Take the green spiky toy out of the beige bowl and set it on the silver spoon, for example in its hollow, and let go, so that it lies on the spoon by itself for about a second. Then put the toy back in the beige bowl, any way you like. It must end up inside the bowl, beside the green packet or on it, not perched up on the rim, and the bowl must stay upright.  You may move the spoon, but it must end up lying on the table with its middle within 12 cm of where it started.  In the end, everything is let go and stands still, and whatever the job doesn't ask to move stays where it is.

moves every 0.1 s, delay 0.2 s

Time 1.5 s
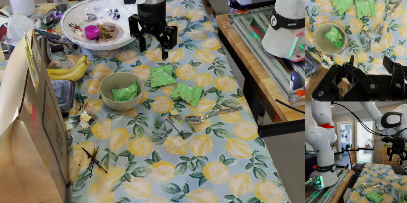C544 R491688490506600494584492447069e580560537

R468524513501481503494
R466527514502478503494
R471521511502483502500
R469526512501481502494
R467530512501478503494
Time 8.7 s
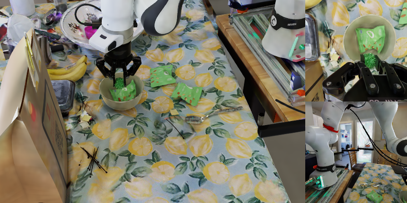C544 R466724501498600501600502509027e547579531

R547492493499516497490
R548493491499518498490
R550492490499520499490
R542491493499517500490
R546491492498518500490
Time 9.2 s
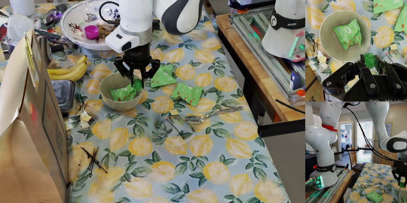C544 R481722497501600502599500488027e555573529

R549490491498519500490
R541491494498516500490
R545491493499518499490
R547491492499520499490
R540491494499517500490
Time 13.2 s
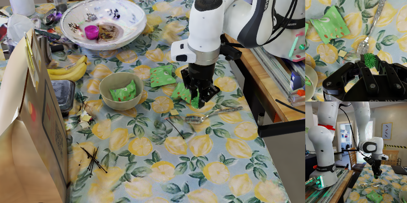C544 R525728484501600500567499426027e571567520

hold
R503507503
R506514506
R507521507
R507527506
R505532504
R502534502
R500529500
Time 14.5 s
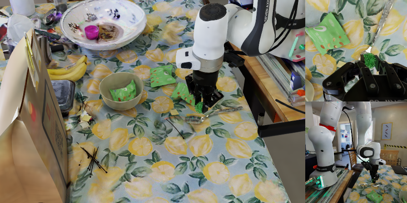C544 R529738488500600500567500426027e565572515

R496519493
R497518494
R497517494
R497515494
R497514494
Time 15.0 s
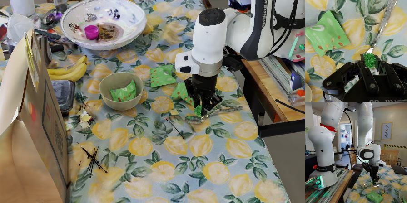C544 R529742488500600501567500426027e562575513

R498513493
R498512493
R498511494499500499538
R498510494499500499538
R498510494499500499538
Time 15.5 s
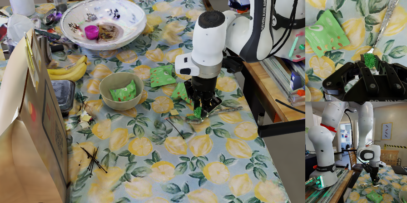C544 R529743488500600501567500426027e561576512

R498509495499500500529
R498507497499500500520
R499504498500500500511
hold
hold
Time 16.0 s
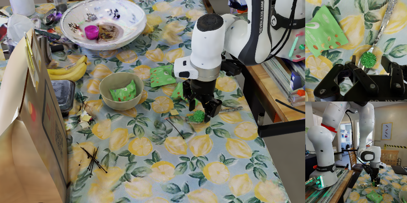C544 R528745487501600500567499426064e559578511

R501498500
R501497501
R502497501
R502498501
R502498501
R502498501
R502498501
R501498501
R501498501
R501498502
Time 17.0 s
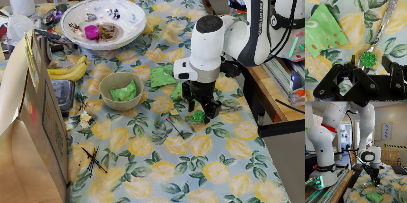C544 R528746486501600500567499426065e558579510

R501498502
R500498502
R500498502
R499498501
hold
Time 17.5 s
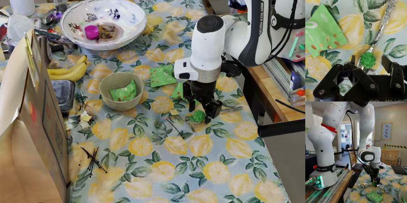C544 R528746486501600500567499426065e559579510

hold
hold
hold
hold
hold
hold
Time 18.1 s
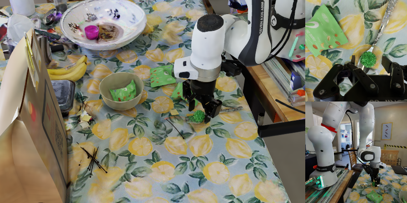C544 R528745487500600500567500426065e559578511

hold
hold
hold
hold
hold
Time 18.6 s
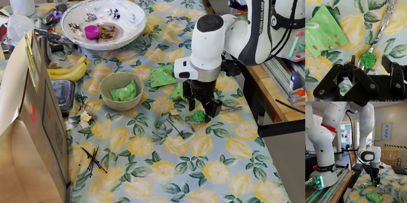C544 R528745487501600500567499426065e559578511

hold
R499502499500500500491
R498503499500500500491
R498504498500500500485
R498504498500500500492
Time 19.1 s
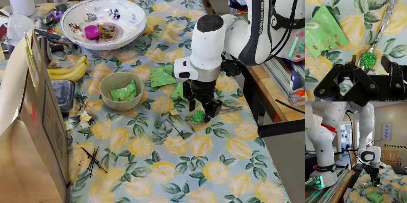C544 R528745487501600500567499426059e559578511

R498504498500500500460
R498504498500500500460
R498504498500500500460
R499504499500500500465
R499504499500500500473
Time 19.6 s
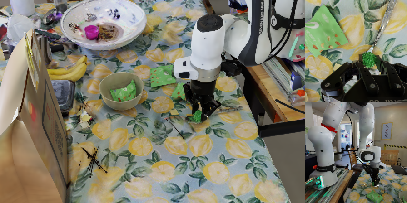C544 R528745487501600500567499426031e559578510

R500505499500500500473
R500504500500500500473
R500503500
R500502500
hold
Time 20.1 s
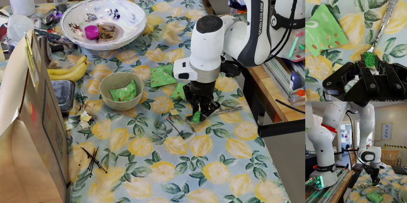C544 R528746486501600500567500426027e559579510

hold
R500492500
R500483500
R500466500
R500450500
R490434505
R481423510500502500490
R471435516
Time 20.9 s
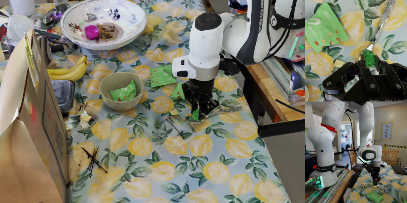C544 R526742485501600500567500426027e561576513

R465451520499502500490
R461468522499502500490
R471483518
R469491516500501499490
R466495514
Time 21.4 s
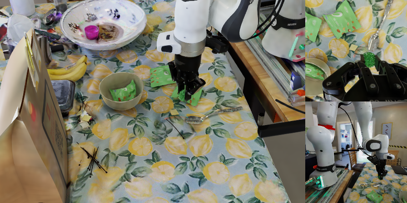C544 R514724489500600499563500422027e570566524

R459497514500501498490
R466499511
R463500511500501498490
R461501511500501498490
R456501512500502499490
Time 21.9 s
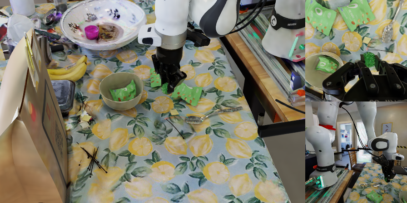C544 R501722494500600500561500421027e566567526

R464500510
R463501511
R462501511499501498490
R456500512499502498490
R464500509
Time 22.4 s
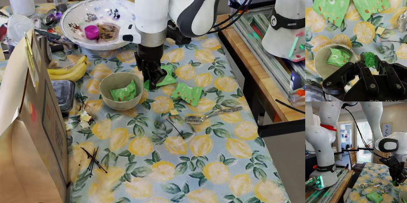C544 R488723498499600501558501419027e560571525

R462500510
R463501509499501498490
R462501509
R464500509499501498490
R469502508
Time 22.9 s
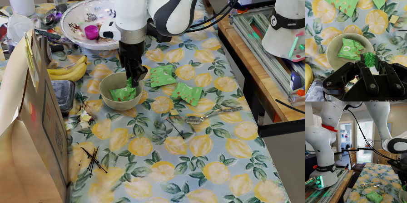C544 R474723502500600501555501417027e553575526

R474503506499500499490
R480504504
R484504503498500499490
R487502502
R488501503
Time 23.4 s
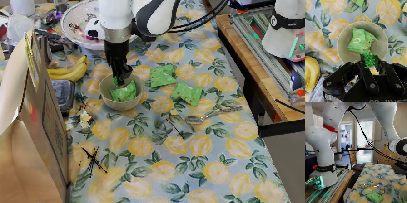C544 R464725505499600501553501415027e548580526

R489500503
R489500502
R491499502
R494499501
R496498500
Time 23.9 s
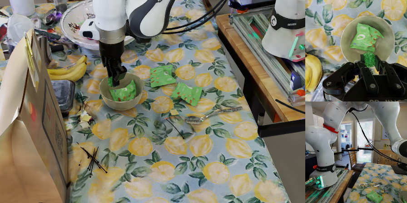C544 R460726506499600501553501415027e545582525

R498497499
R499496499
R500496499
R500496499
R500497500
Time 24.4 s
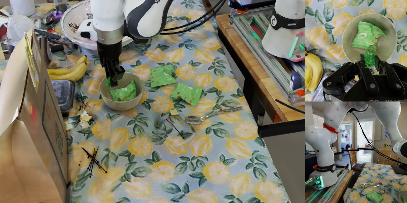C544 R459727506499600501553501415027e545583525

R500497500
R501498499
R501498498
R502499498
R502499499
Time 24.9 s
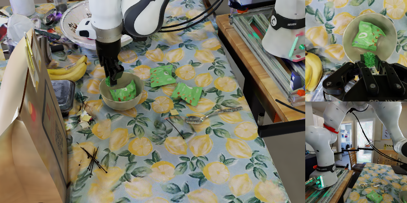C544 R458726506501600500554499416027e544583526

hold
hold
R501499501
R501499501
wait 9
R503508501
R505516502
R503524501
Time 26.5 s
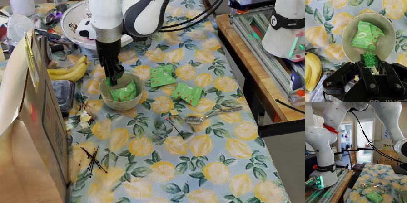C544 R459726506501600499554499416027e544583526

R500530500
R494534498
R491536497
R490531496
R488526496
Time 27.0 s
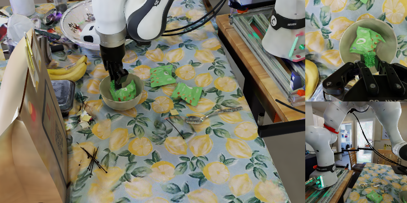C544 R462732507503600500554498416027e543585526

R486520495
R486516495
R486513495
R487512496
R487511496499500502517
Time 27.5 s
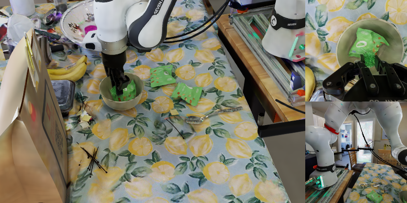C544 R463737507503600500553499415027e540588525

R488511496499500502517
R488510496499500502517
R488510496500500502510
R490510496
R493508497
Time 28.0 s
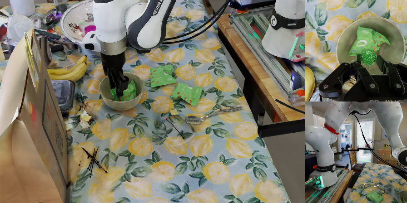C544 R462738507502600500553498415043e540589525

R496505498
R498501499
hold
R501497500
R502497501
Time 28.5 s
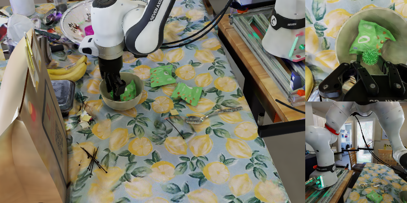C544 R459741506501600500553499416043e538592524

R503497501
R504487502
R506478502
R509463504
R513451506
R518442508
R521438510
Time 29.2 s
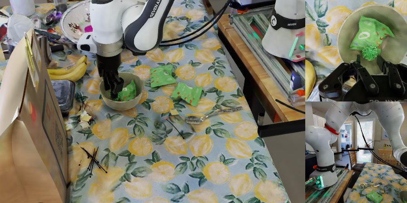C544 R457737505499600499553499415043e540590525

R522438511502500498509
R522439511502500498509
R522442511502500498540
R521444511503500498535
R518460511503500498532
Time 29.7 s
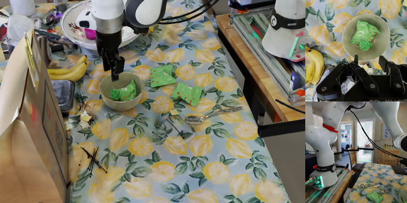C544 R459717505499600497553498415054e549578528

R516476510503500498523
R514489510503500498514
R513498510503500498505
R511500509503500498500
R510499509503500498500
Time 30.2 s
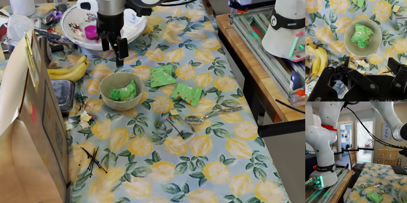C544 R461705506499600497553497415087e556572531

R508497507503500499500
R505496504
R503496501
R502497500
hold
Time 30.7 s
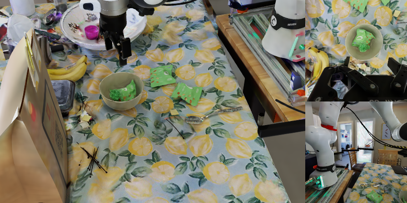C544 R464705508501600500553499415087e557571531

hold
hold
hold
hold
hold
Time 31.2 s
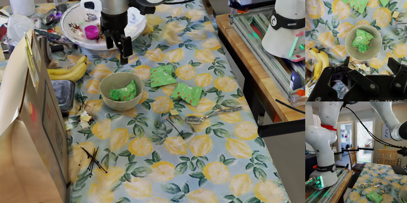C544 R464704508501600500553499415087e558570531

hold
hold
hold
hold
hold
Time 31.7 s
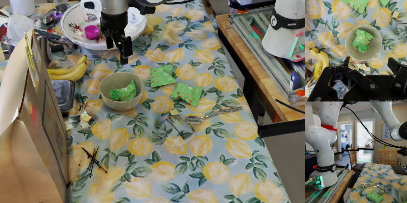C544 R464704508501600500553499415087e558570531

hold
hold
hold
hold
hold
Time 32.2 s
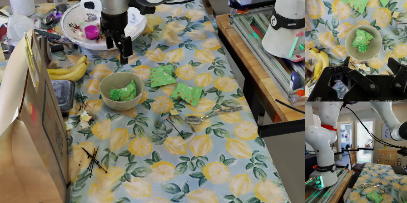C544 R464704508501600500553499415087e558570531

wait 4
R498500499
R498500499
R498500499
R498500499
done
